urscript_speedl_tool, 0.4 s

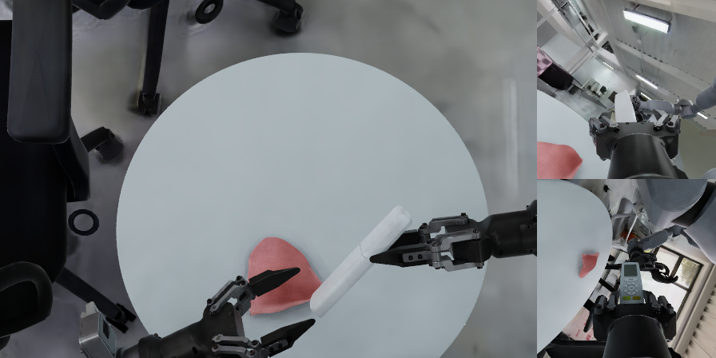R 123 881 198, -99 13 -10, -7 -88 -48, 51. L 38 884 149, 89 -25 39, 14 -66 -74, 90. Camera 1051, 0 95 31, 100 0 0

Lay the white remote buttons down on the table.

speedl(in_tool([0.025, 0.052, -0.003, -0.12, 0.46, -0.79]), a=5) # right
rq_move(230) # right
speedl(in_tool([-0.016, 0.006, 0.013, -0.09, 0.03, -0.02]), a=5) # left
rq_move(0) # left
